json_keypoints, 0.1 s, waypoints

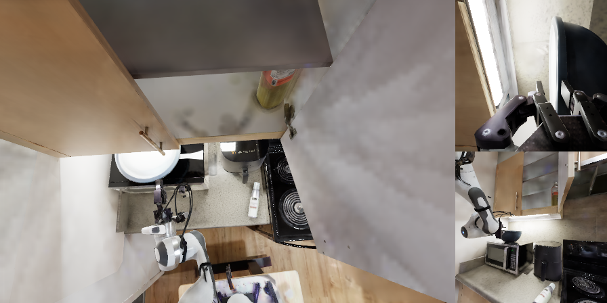R 655 266 428, 99 3 11, 11 4 -99, 31. Camera 475 -10 1351, 29 -4 -96, -14 -99 0
{"arm": {"points": [535.3, 261.7, 414.7, 651.7, 264.5, 453.7, 657.3, 266.6, 402.9]}}

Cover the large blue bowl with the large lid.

{"arm": {"points": [547.2, 263.6, 414.9, 663.3, 266.4, 454.8, 669.3, 268.7, 403.0]}}
